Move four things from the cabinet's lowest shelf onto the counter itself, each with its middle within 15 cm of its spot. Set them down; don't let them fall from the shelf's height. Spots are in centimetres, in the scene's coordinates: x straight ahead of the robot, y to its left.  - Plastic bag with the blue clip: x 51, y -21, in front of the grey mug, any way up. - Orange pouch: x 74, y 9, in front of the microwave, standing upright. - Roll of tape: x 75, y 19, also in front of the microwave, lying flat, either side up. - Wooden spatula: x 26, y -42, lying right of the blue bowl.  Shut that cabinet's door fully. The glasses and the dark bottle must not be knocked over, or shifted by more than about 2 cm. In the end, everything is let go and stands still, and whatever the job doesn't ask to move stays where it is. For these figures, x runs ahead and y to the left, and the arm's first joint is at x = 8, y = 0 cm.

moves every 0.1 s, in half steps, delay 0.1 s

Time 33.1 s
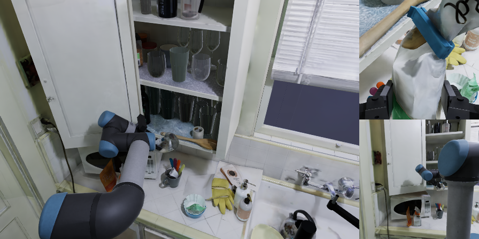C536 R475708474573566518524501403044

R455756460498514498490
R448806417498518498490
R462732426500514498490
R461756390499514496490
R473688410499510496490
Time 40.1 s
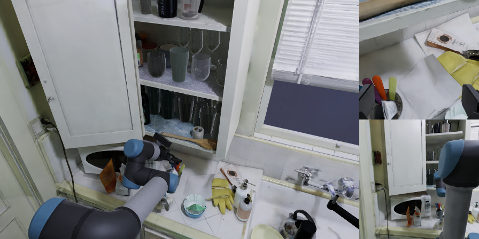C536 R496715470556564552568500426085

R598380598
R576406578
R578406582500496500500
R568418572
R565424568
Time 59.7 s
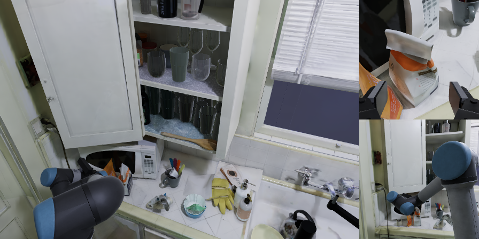C536 R407746462553564555566509425059

R625416513500518502500
R630414514500518502495
R643404517501520504500
R653396519503520504494
R619418514503516504494
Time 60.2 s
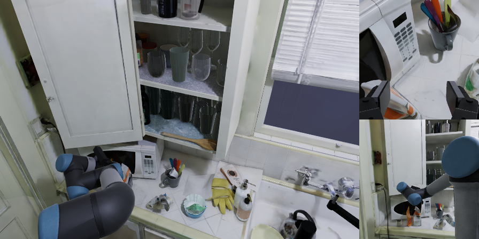C536 R426733465558565550558511419054

R624414515503516504500
R626410517503518504494
R641400518503520504500
R652392522503522504494
R619414514502516502494
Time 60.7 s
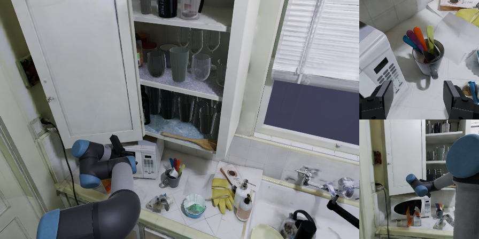C536 R446720468561566545550512414048

R622412516502516502500
R626410517502516502495
R639400518503518504500
R651392520503522504494
R619414514503516504494
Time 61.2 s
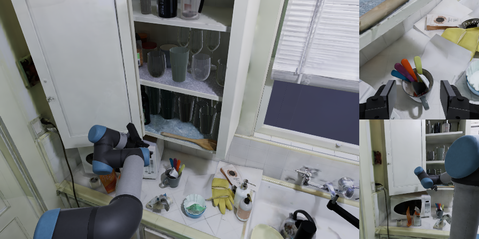C536 R466707472564566539541514410043

R624412515503518504500
R617416514502518502495
R620416516502518502500
R605430515502518502500
R586448513501518504500
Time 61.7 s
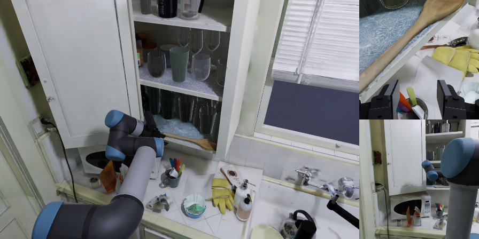C536 R485694475567566534532515407037

R570464510501518504500
R557476511501516504500
R549482508500516502500
R547490511502518502500
R545496511503522504500
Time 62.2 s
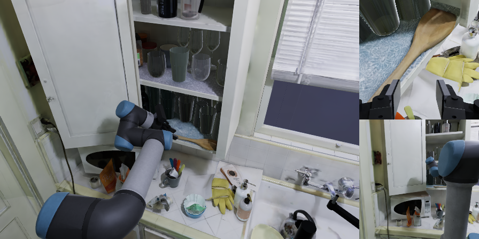C536 R495688477568567528524516404036

R546500513503524504500
R546504513503526504500
R543504511503524504500
R541510512503526504500
R539516512503528504500
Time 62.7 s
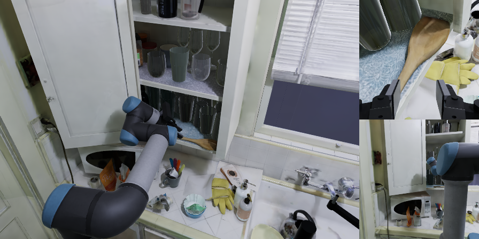C536 R502688479570568521512518402036

R537520513503530504500
R535522513501530504500
R529518510501524504500
R524520509501524504500
R520520508503522504500
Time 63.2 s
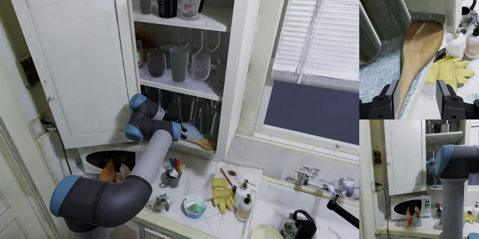C536 R507691481571570512498519402036

R518522508503522504500
R516522509502520502500
R516520507500520502500
R514518507500518502500
R513516505500516502500
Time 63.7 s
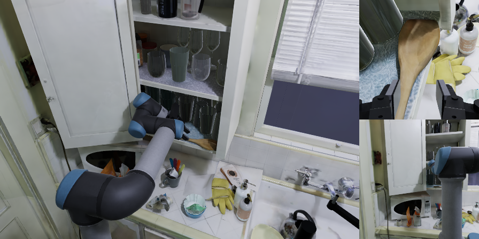C536 R510695482570571505487520403036

R511512504500512502500
R509512502500512502500
R507512503500510502500
R507512503500510502500
R507510503502510500500
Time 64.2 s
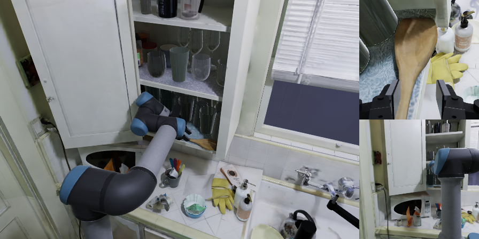C536 R512697483570572500480520404036

R505510503502510500500
R504508501502508500500
R504508501500508500500
R504508501500506500500
R504506501500506500500
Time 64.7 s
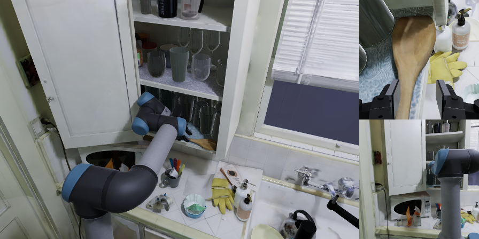C536 R512699484569572498476521405036

R504506501500506500500
R504506501500506502500
R504506501500506502500
R504506501500506502500
R502506502500506500500
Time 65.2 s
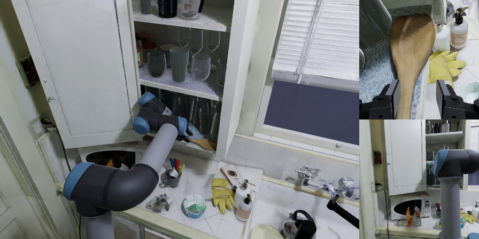C536 R513700484569572496473520406036

R502506502500506500500
R502506502
R502506500500506500500
R502504500
hold
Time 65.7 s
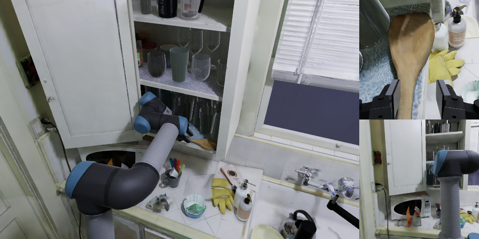C536 R513701485569573494470520407036

hold
hold
hold
hold
R500500500
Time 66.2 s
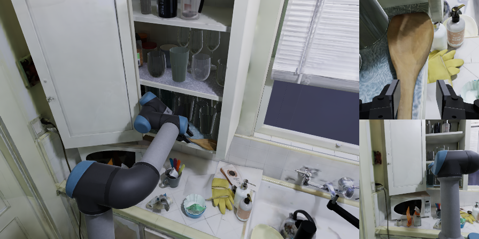C536 R513701485568573493469520407036

R503500504
R503500505
R503502505
R504502507
R504502507
R504502507
R504502507
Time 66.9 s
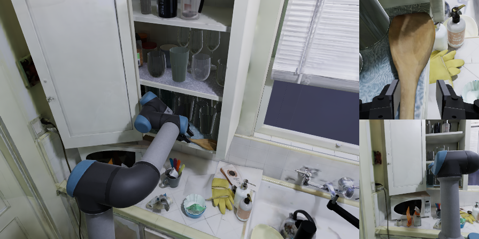C536 R514701485568573493469520407036

R502502508
R502502508
R502502510
R504502509
R504502509
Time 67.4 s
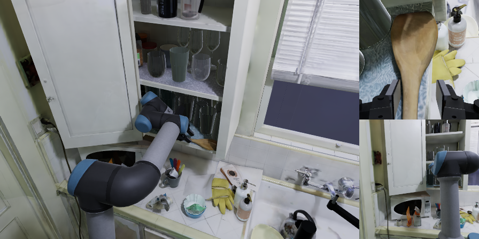C536 R514702486568573493469520407036

R504502507
R504502507
R504502507
R504504507
R504504507
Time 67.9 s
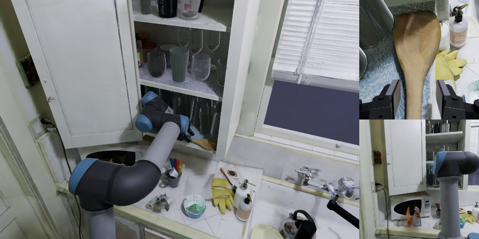C536 R515702487569572493469520407036

R504504507
R502504508502502500500
R502504508
R502504508
R501506506
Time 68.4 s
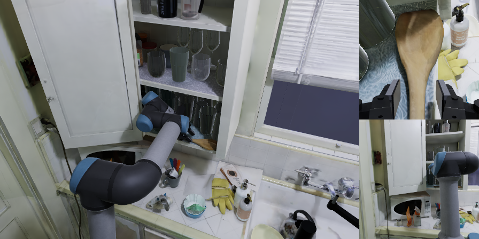C536 R515703488569572493468521407036

R501506504
R501508504
R500508502
R500510502
R500508502
